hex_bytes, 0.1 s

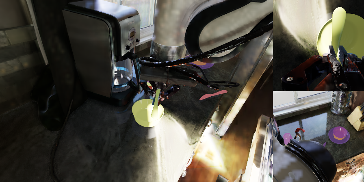R 78 340 387, -4 100 1, -99 -4 16, 15. Camera 430, 1 61 79, 100 -2 0

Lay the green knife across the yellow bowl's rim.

81480F83A800800800FFF
